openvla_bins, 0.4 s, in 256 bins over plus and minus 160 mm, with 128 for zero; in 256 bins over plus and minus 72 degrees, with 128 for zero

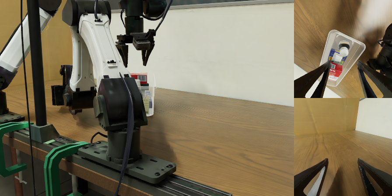R -292 -19 1054, -44 -9 90, 90 -9 43, 69. L -38 -113 948, 2 97 23, -92 11 -38, 59. Camera 271, 0 -97 -22

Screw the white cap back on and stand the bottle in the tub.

128 128 128 128 128 128 186 128 127 128 128 128 128 160
